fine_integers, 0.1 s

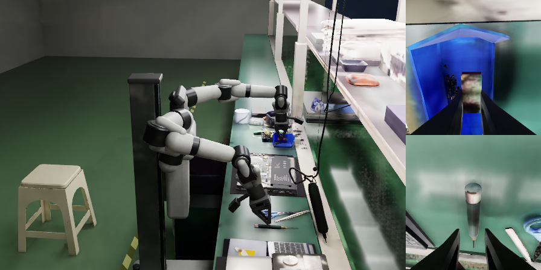R 366 -407 34, 39 -15 -91, 10 99 -12, 26. L 532 377 47, 7 0 -100, -14 -99 -1, 17. Base. Camera 158 -1741 832, -1 94 -34, 100 1 0
36560,-40675,3440,1041,27202,-1982,2558,53241,37745,4719,-31278,2243,-1137,1735,0,0,0

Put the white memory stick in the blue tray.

36793,-40732,2793,1041,27214,-1965,2520,53577,37613,4635,-31220,2274,-1353,312,0,0,-1
